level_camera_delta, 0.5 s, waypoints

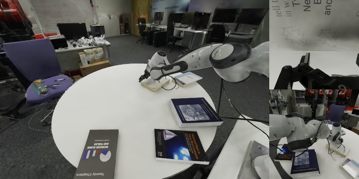R 63 547 884, -35 86 36, -72 -1 -69, 87. Camera 562, -2 60 80, 100 3 0

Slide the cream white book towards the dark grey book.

R517499473500489499499
